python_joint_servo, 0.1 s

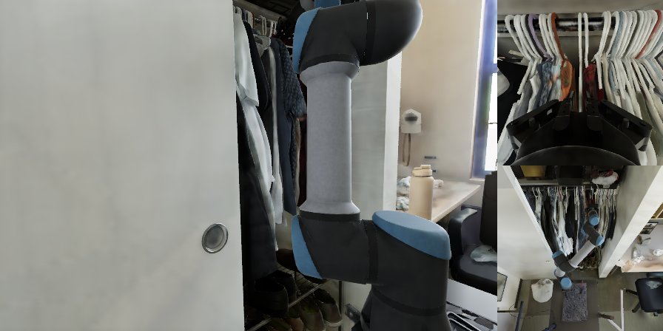R joints -233 -80 43 -104 -42 -31, 600 -269 811, 90 3 -42, 3 -100 0, 22. Camera -166 480 403, 80 -59 -11, -60 -80 -3
arm.servo_j([-4.070, -1.402, 0.751, -1.808, -0.733, -0.538])
arm.gripper.move(0.022)

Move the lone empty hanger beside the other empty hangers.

arm.servo_j([-4.032, -1.370, 0.744, -1.853, -0.768, -0.508])
arm.gripper.move(0.021)
